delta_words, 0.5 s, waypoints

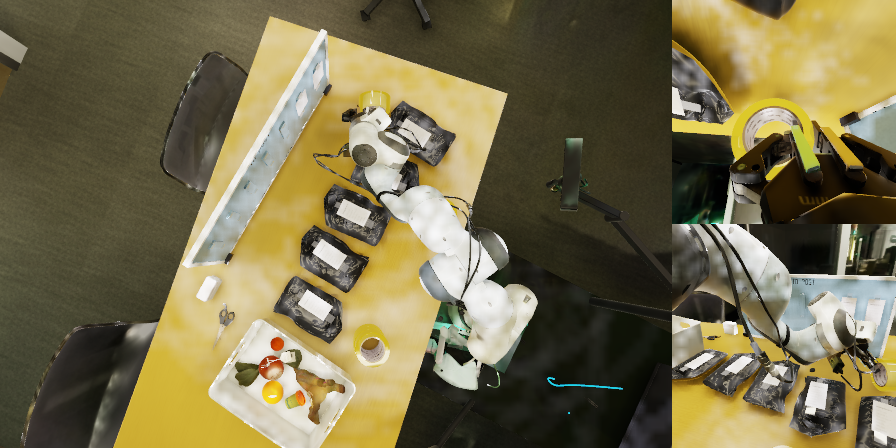R 84 1361 483, 2 75 66, -100 -2 5, 23. Camera 1432, 0 100 7, 100 0 0

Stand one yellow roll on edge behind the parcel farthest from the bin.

R left 12 down 19 away 16 tipaway 3 tipright 2 close 23
